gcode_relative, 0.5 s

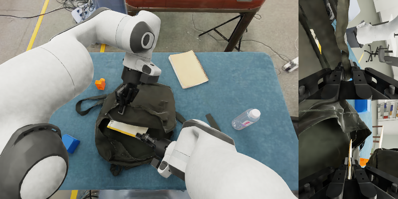R 374 27 91, 45 77 -46, 24 39 89, 5. L 449 85 233, -73 30 -62, -48 41 77, 9. Camera 216 -19 861, 39 1 -92, 1 -100 -1

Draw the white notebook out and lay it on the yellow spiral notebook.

T1 G91 G1 X-8.7 Y-14.0 Z-3.4 A2.0 B-0.3 C-0.4 S0.0
T2 G91 G1 X0.2 Y-1.6 Z-0.3 A-0.2 B0.0 C-0.1 S0.2
